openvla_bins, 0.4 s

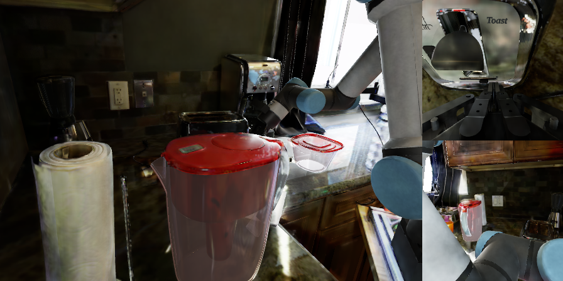R 128 19 955, -65 75 11, -26 -35 90, 1. Camera 416, 4 -93 -36

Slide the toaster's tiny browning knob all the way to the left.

132 134 114 128 128 128 1
